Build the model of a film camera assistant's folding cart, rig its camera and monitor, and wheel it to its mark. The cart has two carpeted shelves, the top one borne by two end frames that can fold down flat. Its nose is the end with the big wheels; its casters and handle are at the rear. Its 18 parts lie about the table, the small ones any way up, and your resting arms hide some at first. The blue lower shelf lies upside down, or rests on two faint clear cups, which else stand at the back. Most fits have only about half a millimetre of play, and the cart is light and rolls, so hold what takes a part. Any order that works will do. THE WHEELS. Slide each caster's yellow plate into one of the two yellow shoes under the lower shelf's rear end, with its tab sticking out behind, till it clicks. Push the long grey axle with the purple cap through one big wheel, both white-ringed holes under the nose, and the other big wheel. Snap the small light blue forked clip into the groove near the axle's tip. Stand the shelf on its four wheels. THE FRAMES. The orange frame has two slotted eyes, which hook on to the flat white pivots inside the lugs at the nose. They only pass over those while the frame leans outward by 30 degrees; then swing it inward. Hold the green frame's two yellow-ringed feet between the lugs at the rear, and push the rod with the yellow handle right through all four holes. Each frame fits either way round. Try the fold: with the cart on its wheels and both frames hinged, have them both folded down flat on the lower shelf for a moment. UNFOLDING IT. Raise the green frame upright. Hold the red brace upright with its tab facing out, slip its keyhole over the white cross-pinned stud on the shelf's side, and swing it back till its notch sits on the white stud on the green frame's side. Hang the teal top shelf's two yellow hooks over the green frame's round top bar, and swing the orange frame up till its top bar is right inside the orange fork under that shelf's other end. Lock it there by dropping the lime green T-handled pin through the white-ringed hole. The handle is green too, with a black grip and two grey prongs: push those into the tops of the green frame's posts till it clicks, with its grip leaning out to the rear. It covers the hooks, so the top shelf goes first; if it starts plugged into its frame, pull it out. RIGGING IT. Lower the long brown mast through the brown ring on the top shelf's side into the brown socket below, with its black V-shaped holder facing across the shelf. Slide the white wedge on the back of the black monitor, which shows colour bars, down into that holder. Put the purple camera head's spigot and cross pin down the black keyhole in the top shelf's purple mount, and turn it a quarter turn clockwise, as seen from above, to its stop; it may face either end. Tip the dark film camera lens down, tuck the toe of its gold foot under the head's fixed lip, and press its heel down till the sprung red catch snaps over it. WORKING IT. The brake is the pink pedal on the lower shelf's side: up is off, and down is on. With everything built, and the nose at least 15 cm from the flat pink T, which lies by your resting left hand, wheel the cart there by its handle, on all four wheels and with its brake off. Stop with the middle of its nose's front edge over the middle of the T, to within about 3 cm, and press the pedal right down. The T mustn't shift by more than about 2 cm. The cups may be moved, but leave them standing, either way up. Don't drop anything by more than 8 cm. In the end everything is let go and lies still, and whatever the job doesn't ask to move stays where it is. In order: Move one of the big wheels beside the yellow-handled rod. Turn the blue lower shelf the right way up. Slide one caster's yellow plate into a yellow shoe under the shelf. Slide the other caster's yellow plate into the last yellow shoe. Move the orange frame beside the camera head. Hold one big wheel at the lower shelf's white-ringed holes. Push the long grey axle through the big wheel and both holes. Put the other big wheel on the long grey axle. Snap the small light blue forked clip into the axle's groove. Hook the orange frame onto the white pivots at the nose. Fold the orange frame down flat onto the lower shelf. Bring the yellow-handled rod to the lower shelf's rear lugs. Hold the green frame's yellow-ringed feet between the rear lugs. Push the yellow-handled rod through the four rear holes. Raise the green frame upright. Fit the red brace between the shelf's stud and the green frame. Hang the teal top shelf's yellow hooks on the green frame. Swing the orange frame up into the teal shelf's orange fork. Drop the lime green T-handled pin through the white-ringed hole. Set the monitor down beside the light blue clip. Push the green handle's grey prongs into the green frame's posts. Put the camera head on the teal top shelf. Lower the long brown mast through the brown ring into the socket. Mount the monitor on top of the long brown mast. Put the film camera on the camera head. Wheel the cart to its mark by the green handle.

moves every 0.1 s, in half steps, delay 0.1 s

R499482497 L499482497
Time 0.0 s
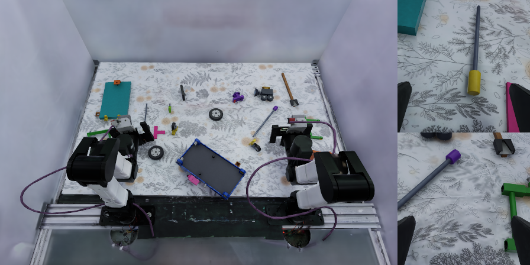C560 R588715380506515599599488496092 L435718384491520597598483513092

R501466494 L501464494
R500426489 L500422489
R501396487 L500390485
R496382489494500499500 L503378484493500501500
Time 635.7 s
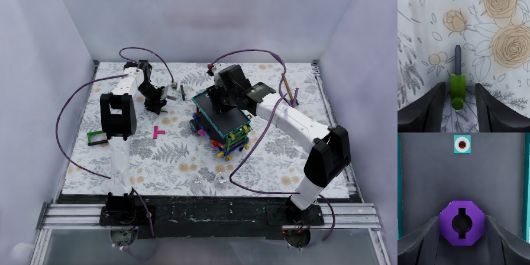C560 R516687385461570560584500554042 L459730407548588495492499400027

L482446505
L479446504
L478460499
L484474497
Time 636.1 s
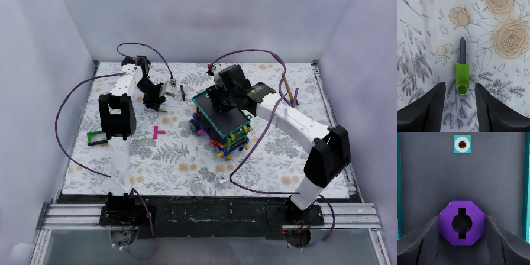C560 R516687385461570560584500554042 L458723409548588497491501400027

L487488494
L490490498
L489490500
L489490500
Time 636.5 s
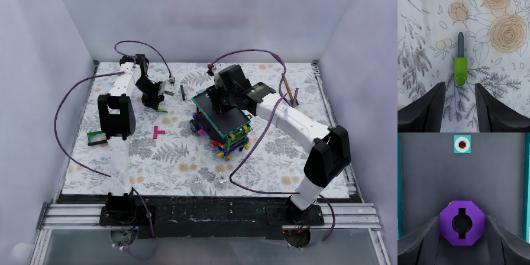C560 R516687385461570560584500554042 L458722408548588496491500400027

L490492502
L492494503
L497496503
hold
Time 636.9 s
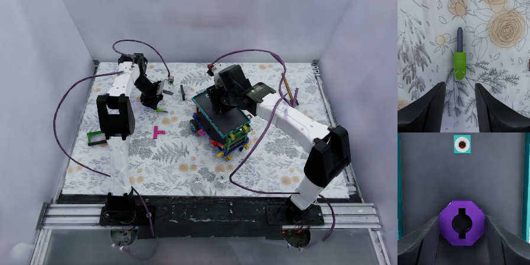C560 R516687385461570560584500554042 L456721408548588496492500400027

hold
hold
L502482501500500500509
L503464499500500500509
L502454496494488504507
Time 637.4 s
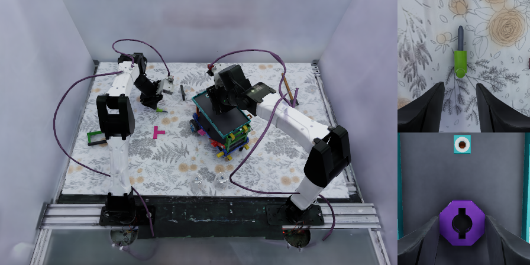C560 R516687385461570560584500554042 L456719409548588497492501400036

L501458487485476509500
L499480478475462513500
L499500471468452514500
L497510471465446515500
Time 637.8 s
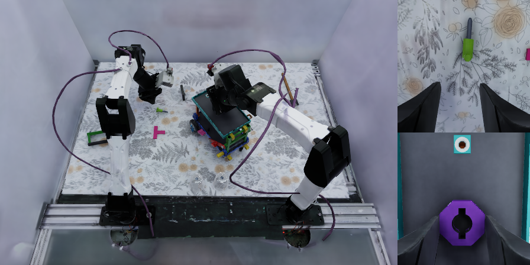C560 R516687385461570560584500554042 L455712410544590500504498400036

L502512475467444516500
L506508481471444516500
L509506480473444517500
L508506482476444516500
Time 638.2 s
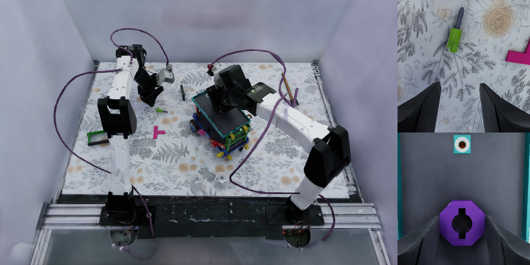C560 R516687385461570560584500554042 L454713408538593498529486405036

L507506483478442516500
L506506485478442516500
L507506488479442517500
L511506490482442516500
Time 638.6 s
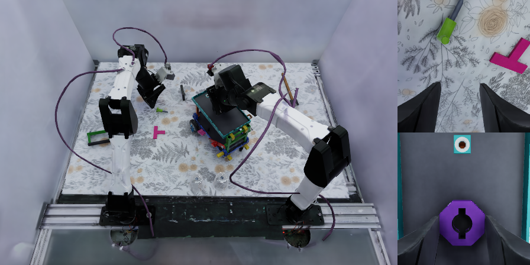C560 R516687385461570560584500554042 L453713406532595498553481417036

L511506490482440516500
L511506490484440517500
L510504491484440517500
L511504494486440518500
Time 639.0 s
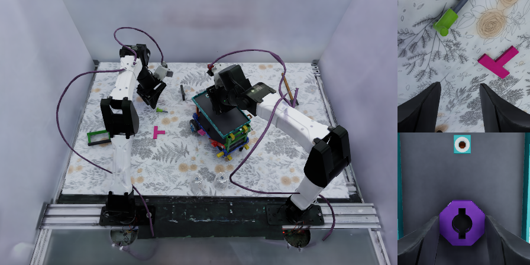C560 R516687385461570560584500554042 L453713405525597498574479436036

L513504495488440517500
L514506493488438517500
L513506495488438517500
L513504495491438516500
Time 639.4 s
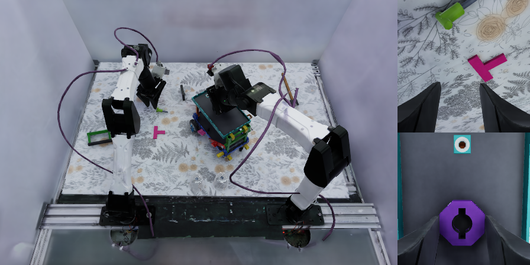C560 R516687385461570560584500554042 L453714405518598498590482459036

L512504497493438517500
L513504499495438515500
L513504499495438515500
L514500504499438517500
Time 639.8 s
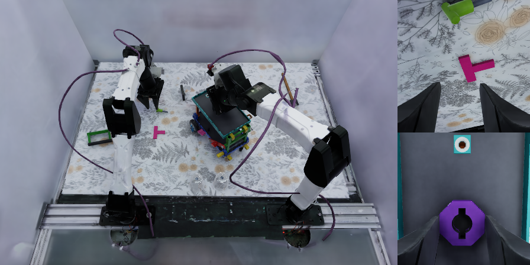C560 R516687385461570560584500554042 L453715404512599496598488486036

L514494508502438516500
L515494511504438515500
L515492511506438516500
L512492512508438517500
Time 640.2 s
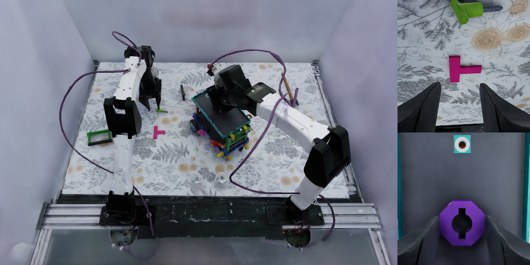C560 R516687385461570560584500554042 L453716405506600496599494513036

L512490512508438517500
L513484516513438516500
L512480518515438515500
L509478519517438516500
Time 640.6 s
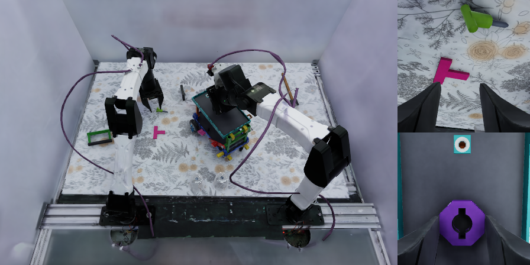C560 R516687385461570560584500554042 L453718405500600495592502539036

L508476521517438516500
L508474527520438515500
L504476530521438516500
L504474532521438516500
